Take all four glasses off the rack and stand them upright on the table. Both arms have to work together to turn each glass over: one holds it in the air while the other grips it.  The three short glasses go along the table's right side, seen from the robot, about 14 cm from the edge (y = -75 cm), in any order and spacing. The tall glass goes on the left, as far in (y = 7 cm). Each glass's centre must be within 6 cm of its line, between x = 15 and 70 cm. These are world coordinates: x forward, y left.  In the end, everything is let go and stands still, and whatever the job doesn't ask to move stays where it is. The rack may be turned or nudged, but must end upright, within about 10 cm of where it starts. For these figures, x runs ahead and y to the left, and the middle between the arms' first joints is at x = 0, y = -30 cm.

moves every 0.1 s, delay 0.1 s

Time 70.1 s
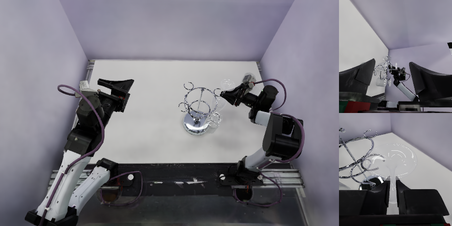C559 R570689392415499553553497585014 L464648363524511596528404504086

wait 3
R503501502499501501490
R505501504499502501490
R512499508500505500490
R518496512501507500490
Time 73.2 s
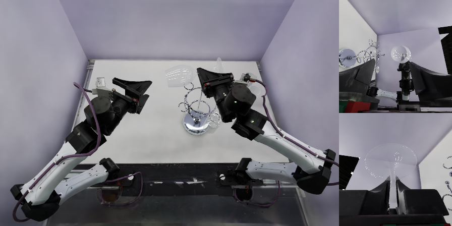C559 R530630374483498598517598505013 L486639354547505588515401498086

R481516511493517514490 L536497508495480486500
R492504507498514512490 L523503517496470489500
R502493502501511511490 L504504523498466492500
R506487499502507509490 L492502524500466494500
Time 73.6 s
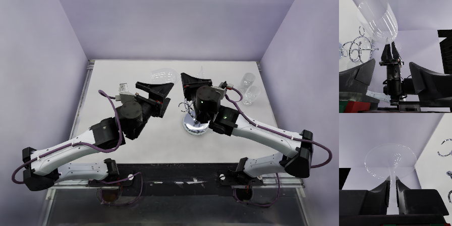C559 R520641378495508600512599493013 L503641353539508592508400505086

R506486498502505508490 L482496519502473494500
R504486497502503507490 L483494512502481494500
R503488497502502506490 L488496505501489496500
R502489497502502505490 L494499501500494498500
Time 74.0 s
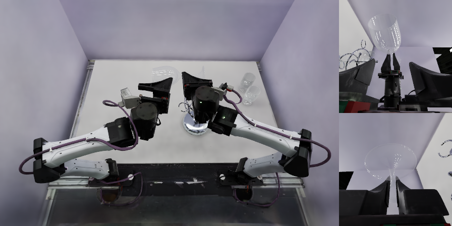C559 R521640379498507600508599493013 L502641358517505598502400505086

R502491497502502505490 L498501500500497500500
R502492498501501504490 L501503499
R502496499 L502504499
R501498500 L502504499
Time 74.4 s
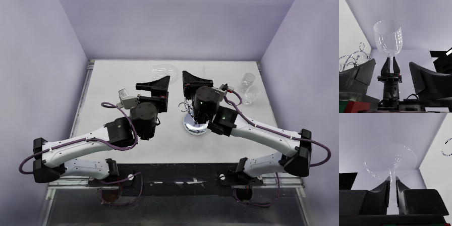C559 R521638378500505600504600495013 L500640358513505599500400505086

L501504499
L500503500
L500502500
L500503500
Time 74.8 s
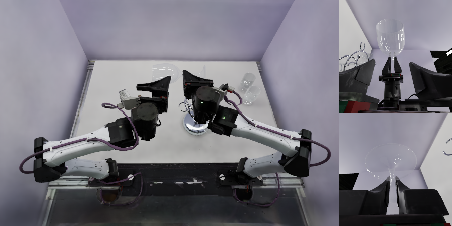C559 R521637378500505600503600495013 L501640358513505599501400505086

L501502500
L500502500
L500502500
L500502500
L500502500
L500502500
L500502500
L501502500
L500502500
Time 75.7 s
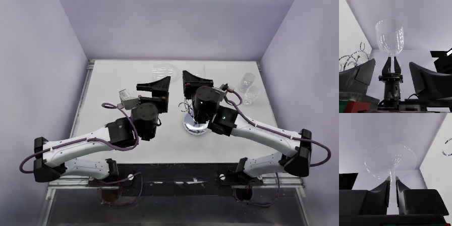C559 R521638378500505600504600495013 L501640358513505599501400505086

L500502500
L501502500
L500502500
L500502500
L500502500
L500502500
L501502503
L502503507
L503504516500500499500
L505505523
L506504532500500498500
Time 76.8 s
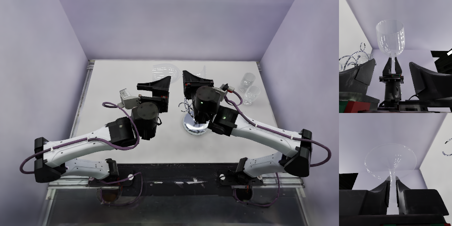C559 R522638378500505600504600495013 L501641360513505599501400505086

L508502534500502497500
L509498533501503496500
L509493531502503495500
L507490526502502495500
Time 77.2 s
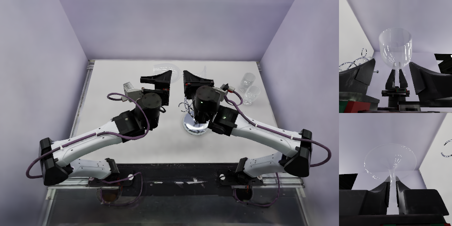C559 R522638378501506600504600494013 L502645370512507599502400507086

R497498498 L505490524502501496500
R497497498 L503490516502501497500
R497496498 L502490511
R498496499 L501490507
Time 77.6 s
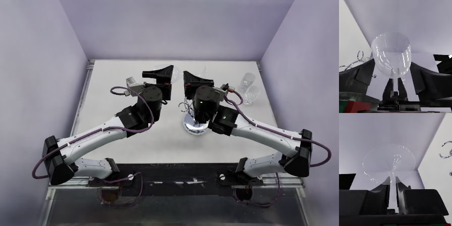C559 R522639378501506600506600494013 L504645375514507599500400507086

R498496499 L500490506
R499497499 L500490505
R499497499 L500491505
R499498499 L500492504
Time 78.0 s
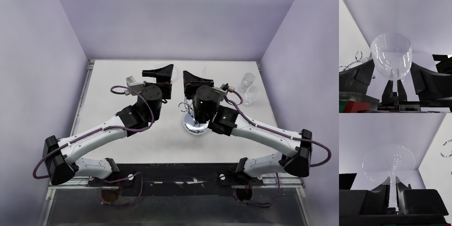C559 R522638378500506600505600494013 L504644376514506599498400506086

L500495502
L500497501
R502502501 L499498500
R501503501
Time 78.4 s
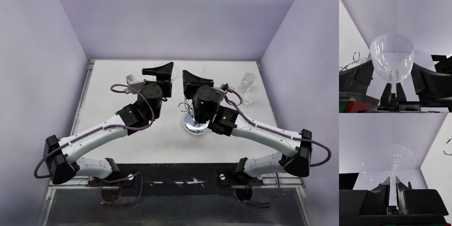C559 R521637378499505600503600495013 L504643377513505599498400506086

R502502501
R501503501
R501502501
R501503501
R501503501
R501502500
R501502500
R501502500
R501502500
R501502500
R501502501
R501502500
R501502500
R501502500
R500502500
R500502501
R500502501
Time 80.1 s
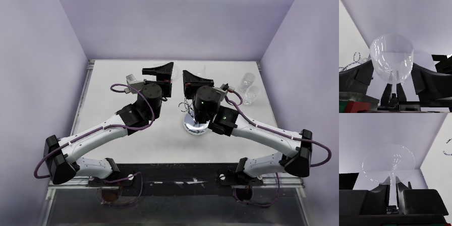C559 R522637378499505600503600495013 L504643377513505599498400505086

R500502501 L500499500500500500476
R500502501 L500499500500500500476
L500500500500500500483
L500500500500500500485
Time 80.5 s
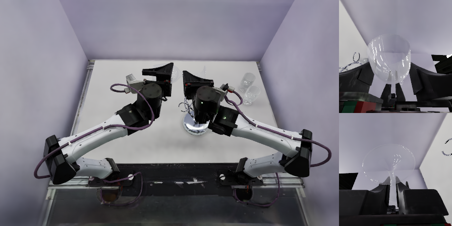C559 R522638378499506600504600494013 L504642377513505599498400505078

L500500500500500500485
L500500500500500500485
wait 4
R499500500500500500540
R499500500500500500540
R499500500500500499540
R500503500500500498510 L500497500
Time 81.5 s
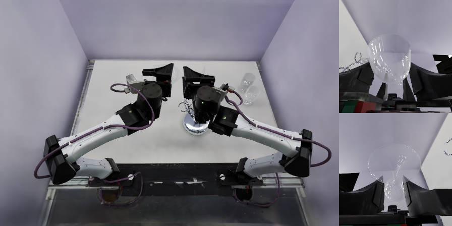C559 R522637378499505600502600495051 L504643377513506599500400506078

R500504500499500498507 L500496500
R500504500 L500496500
R500505500 L500496500
R500505500 L500496500
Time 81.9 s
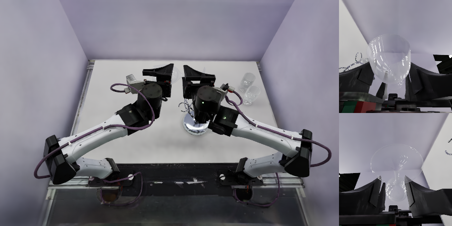C559 R522636378499504600501600496059 L504644377513506599500400506078

R500504500 L500496500
R500504500 L500497500
R500504500 L500497500
R501502498
R501501495
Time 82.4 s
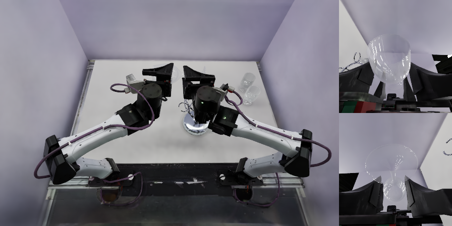C559 R522637378499505600503600495059 L504643377513505599499400505078

R504500485 L495501500
R506499477 L490501500
R513501468500498496500 L479505502500500503490
R521506466500497492500 L469508503500499506490
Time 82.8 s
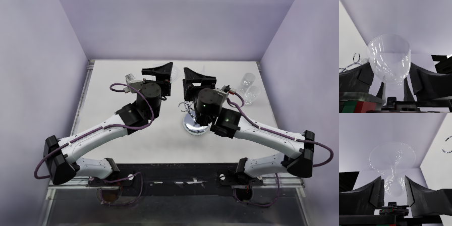C559 R522636373497505600503600495059 L503642378513505599498400505078

R533516471500493481500 L458521508500497515490
R540522475501489472500 L452532513500496523490
R547532478504483460527 L447548520499495535490
R549540479506478451527 L443556524498495544490
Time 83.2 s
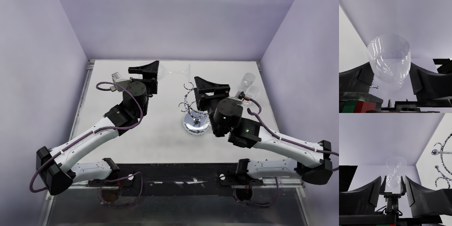C559 R533636363491504599514599497063 L487645382505504600508400503078

R550550477509477444519 L441559523497495549490
R545556471511475440500 L440557521496497551490
R534565465513473437500 L440555516496499552490
R528571463513473436500 L439552514495500552490
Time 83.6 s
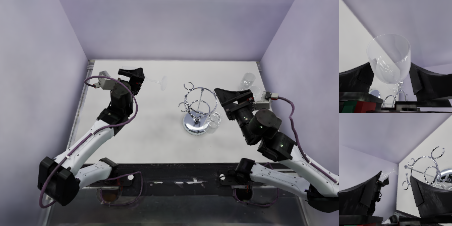C559 R555645356478501598553584511086 L464663391491509599549413512078

R517578465513472436500 L437551510493501552490
R509584468512471436500 L437549508492502552490
R498586473510469441500 L437549505490504551490
R491585477508467447500 L437553503488505550490
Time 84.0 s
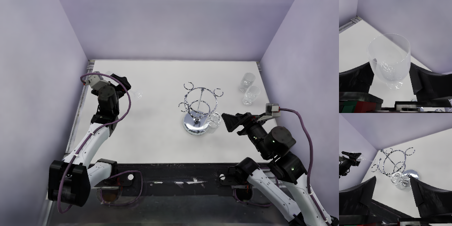C559 R566665346465507593586542530086 L440678394480511597581446523078

R485570482505468459500 L446551499488506545490
R483555486504471469500 L454546497489507540490
R485531491503478481500 L472537498492508531490
R487516495503483489500 L483529499496508523490
